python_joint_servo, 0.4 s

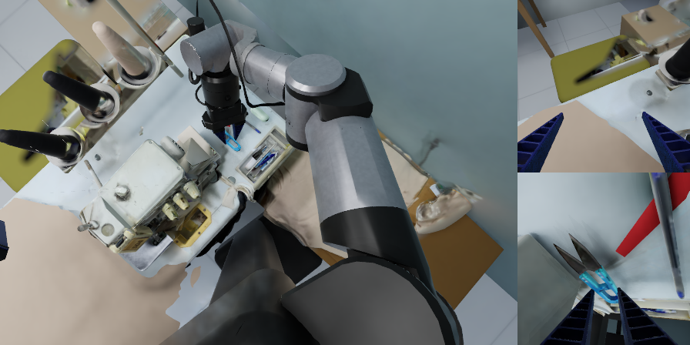R joints -57 -41 57 -47 -95 86 -69, 320 -221 27, -35 30 -89, -24 -95 -22, 32. L joints -3 29 24 -126 46 74 103, 437 331 230, 78 -19 -60, -26 -97 -3, 103. Camera 169 -201 727, 2 -4 -100, -60 -80 2
right.servo_j([-0.997, -0.714, 1.003, -0.824, -1.665, 1.499, -1.199])
right.gripper.move(0.032)
left.servo_j([-0.051, 0.514, 0.420, -2.191, 0.808, 1.298, 1.791])
left.gripper.move(0.103)

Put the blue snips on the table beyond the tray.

right.servo_j([-0.981, -0.711, 1.007, -0.830, -1.657, 1.477, -1.211])
right.gripper.move(0.000)
